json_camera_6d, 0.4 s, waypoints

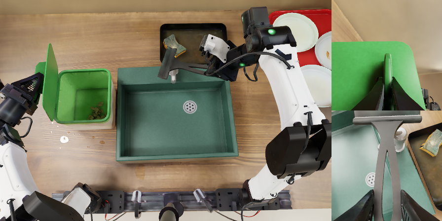R 132 -126 762, -55 12 82, 31 -89 34, 31. L -344 -88 680, 44 -80 40, 26 -31 -91, 9. Camera 900, -1 -31 -95
{"right": {"position": [0.132, -0.126, 0.762], "rotation": [-0.774, -0.442, -0.454, 0.308, -0.888, 0.340], "gripper": 0.031}, "left": {"position": [-0.344, -0.088, 0.680], "rotation": [-0.861, -0.505, -0.069, 0.257, -0.314, -0.914], "gripper": 0.009}}

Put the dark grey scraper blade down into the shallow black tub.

{"right": {"position": [0.226, -0.215, 0.801], "rotation": [-0.720, -0.556, -0.416, 0.452, -0.830, 0.326], "gripper": 0.000}, "left": {"position": [-0.285, -0.085, 0.703], "rotation": [-0.649, -0.628, -0.429, 0.694, -0.260, -0.671], "gripper": 0.000}}
